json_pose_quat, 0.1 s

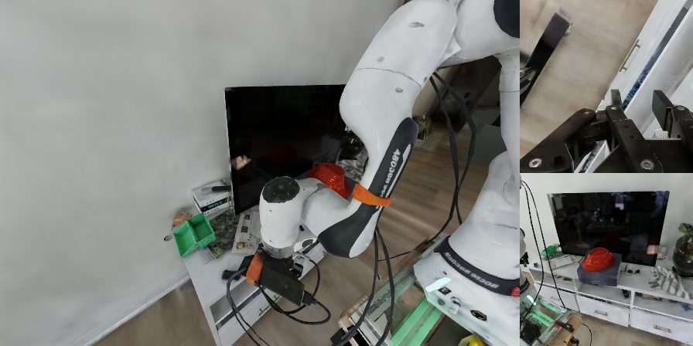R 398 -231 629, -9 0 -100, 60 -80 -5, 35. Camera 579 -36 1157, -40 -75 -53, -89 45 4
{"arm": {"position": [0.398, -0.231, 0.629], "rotation": [0.014, -0.948, -0.317, 0.041], "gripper": 0.035}}

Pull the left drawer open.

{"arm": {"position": [0.423, -0.230, 0.593], "rotation": [0.001, -0.958, -0.283, 0.042]}}
